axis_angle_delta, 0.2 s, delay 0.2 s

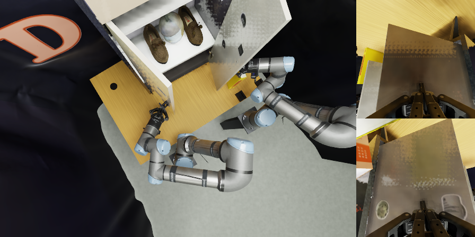R 392 -205 355, 56 71 -43, -79 62 0, 1. L 390 233 277, 55 -72 -43, 79 61 0, 0. Camera 204 233 1288, 7 -4 -100, -50 -87 0

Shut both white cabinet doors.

right position: 1.0 3.2 0.0; rotation: 0.07 -0.04 -1.00 5.2; gripper: 0.0
left position: 1.1 -3.3 0.0; rotation: -0.03 -0.05 1.00 5.3
